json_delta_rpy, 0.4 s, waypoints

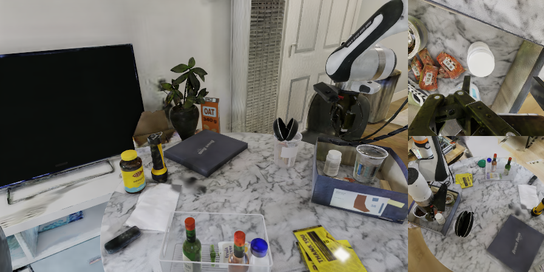R 517 -336 188, 2 0 -100, 64 -77 2, 74. Camera 280 603 606, 64 -62 -45, -71 -71 -3

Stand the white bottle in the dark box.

{"arm": {"position": {"x": -13.8, "y": 7.8, "z": 79.9}, "rotation": {"roll": 0.6, "pitch": 1.6, "yaw": -1.0}}}
